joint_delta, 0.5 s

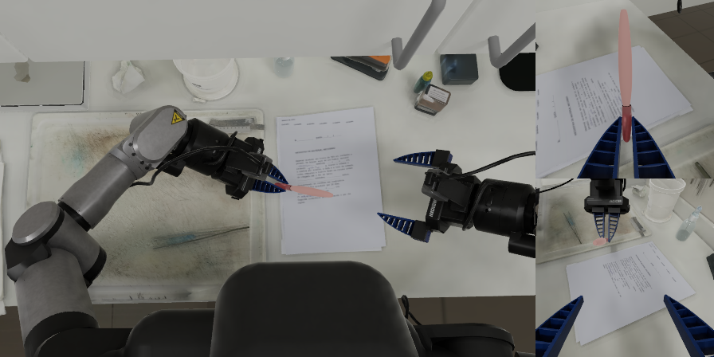R joints 15 -82 11 -112 46 -41 -5, 280 -233 152, 28 75 -59, 94 -34 2, 102. L joints -43 33 -48 -69 -72 -68 5, 306 -24 70, -30 -78 -55, -93 36 1, 12. Camera 129 4 1120, 18 0 -98, -2 -100 0

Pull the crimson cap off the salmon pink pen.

R385757678592460533334501 L500500500500500500500488
